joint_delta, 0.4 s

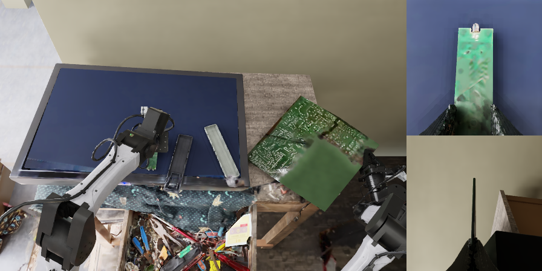R joints -44 147 76 79 -44 91, 493 -626 76, 100 -1 8, 8 -8 -99, 3. L joints -26 125 107 -38 -15 -20, 518 107 122, 59 -1 -80, -3 -100 -1, 30. Camera 17 6 969, 52 -6 -85, -2 -100 5

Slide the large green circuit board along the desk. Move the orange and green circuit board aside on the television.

R502604757342228540497 L500507500487512512521
